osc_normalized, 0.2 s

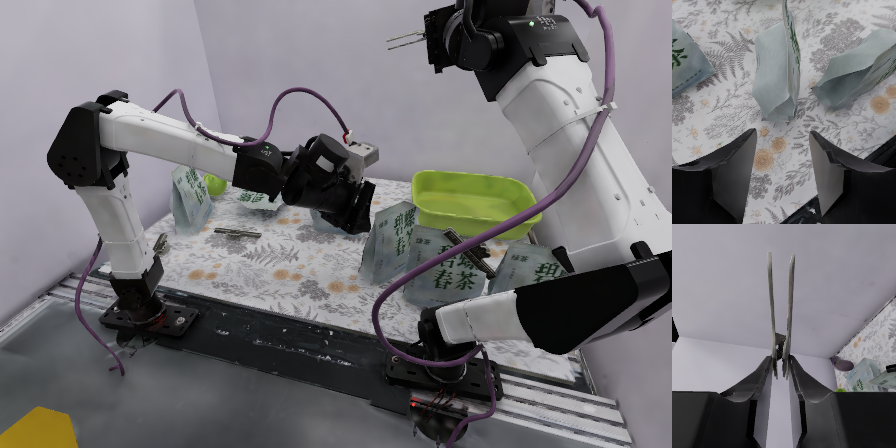R 256 -219 527, 100 -1 1, 1 -26 -96, 12. L 183 -118 202, 68 -55 -49, -62 -78 1, 47. Camera -365 -186 576, 80 17 -57, 20 -98 -1

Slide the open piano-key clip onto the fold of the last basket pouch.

[0.002, 0.000, -0.002, 0.000, 0.000, 0.000, 1.00, 0.002, -0.001, 0.004, 0.000, 0.000, 0.000, -0.02]
